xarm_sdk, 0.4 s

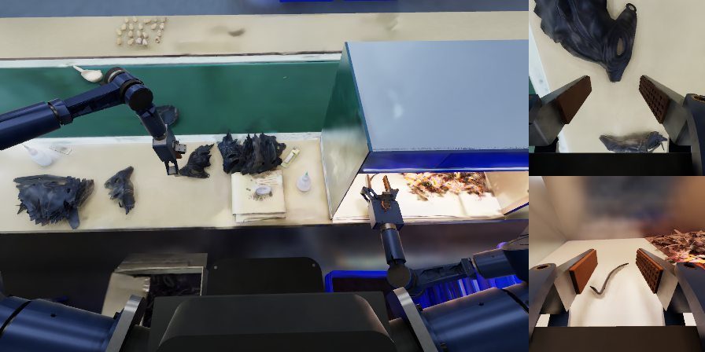R 421 -376 36, 98 -9 -20, -9 -100 0, 50. L 482 287 46, 1 -1 -100, -100 -9 0, 62. Camera 8 7 871, 46 -1 -89, -2 -100 0
right.set_servo_cartesian([421.5, -376.4, 36.2, -178.8, -78.2, -6.3])
right.set_gripper_position(568)
left.set_servo_cartesian([482.4, 287.4, 45.7, -179.7, -0.5, -84.7])
left.set_gripper_position(694)

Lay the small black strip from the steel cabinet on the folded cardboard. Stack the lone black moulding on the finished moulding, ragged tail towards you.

right.set_servo_cartesian([435.2, -378.3, 12.5, -179.0, -78.3, -6.1])
right.set_gripper_position(492)
left.set_servo_cartesian([479.7, 288.1, 9.0, -179.7, -0.5, -84.7])
left.set_gripper_position(596)
